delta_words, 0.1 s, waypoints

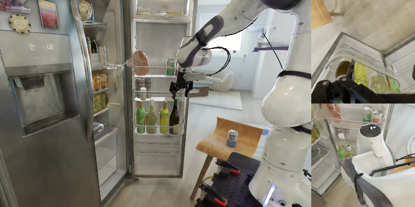R 150 273 968, -7 98 17, -87 2 -49, 88. Camera 1266, 1 31 95, 100 -2 0

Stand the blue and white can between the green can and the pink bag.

R right 95 down 57 away 82 tipaway 4 cw 1 tipright 2
